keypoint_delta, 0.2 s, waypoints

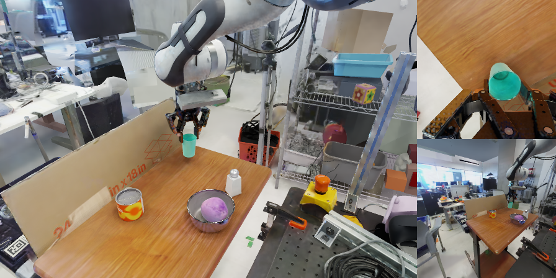R -63 434 767, -2 100 1, -89 -1 -46, 49. Camera 529, 0 50 87, 100 0 0

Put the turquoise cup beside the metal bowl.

R504491495469499477542500515
